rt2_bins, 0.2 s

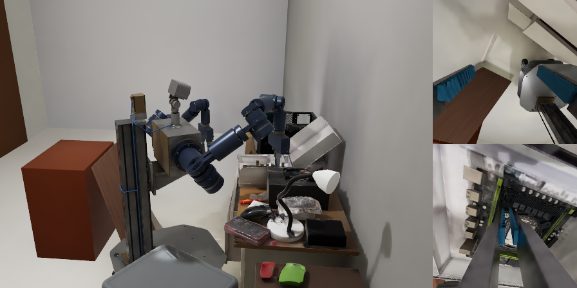R 483 -306 60, 0 0 -100, -15 -99 0, 7. L 401 428 -107, 1 0 -100, 0 -100 0, 92. Base. Camera -485 -1836 817, 37 86 -34, 92 -39 0

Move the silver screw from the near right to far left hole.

0 128 128 127 128 128 128 252 128 128 128 128 128 128 1 128 128 128
